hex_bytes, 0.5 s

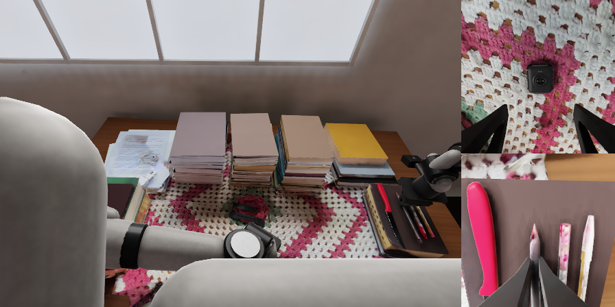R 518 589 368, 2 99 17, 99 0 -11, 7. L 62 594 192, 0 100 0, -58 0 -81, 61. Base. Camera 672, 0 72 69, 100 0 0

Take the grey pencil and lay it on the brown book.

8147EB833807811801BF78008008008008008004F1800800800
